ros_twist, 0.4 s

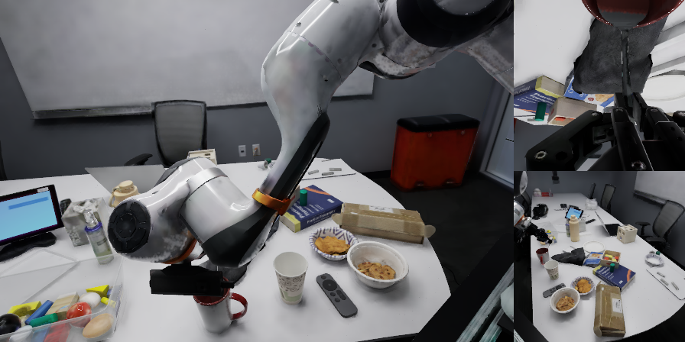R 521 401 181, 50 -51 -70, 69 72 -3, 13. Camera 13 590 615, 76 -49 -42, -57 -82 -7

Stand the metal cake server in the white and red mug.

twist: {linear: {x: -0.002, y: 0.001, z: -0.008}, angular: {x: 0.01, y: 0.00, z: -0.01}}
gripper: {position: 0.040}
